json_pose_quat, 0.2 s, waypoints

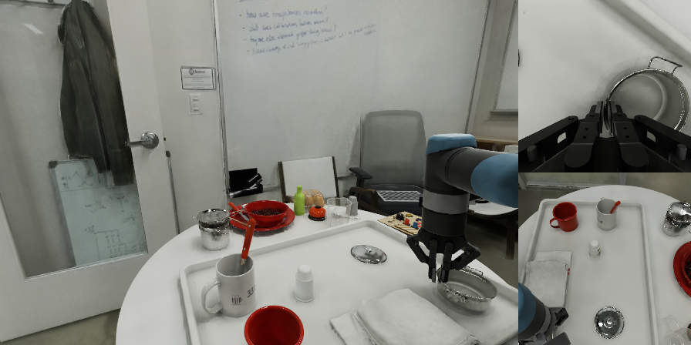R 457 -129 49, -5 -3 -100, -88 -47 6, 8. Camera 223 434 414, 85 -46 -25, -48 -88 -3
{"arm": {"position": [0.457, -0.129, 0.049], "rotation": [0.025, 0.856, -0.516, -0.014], "gripper": 0.008}}

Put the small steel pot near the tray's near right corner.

{"arm": {"position": [0.457, -0.129, 0.047], "rotation": [0.025, 0.856, -0.516, -0.013], "gripper": 0.037}}
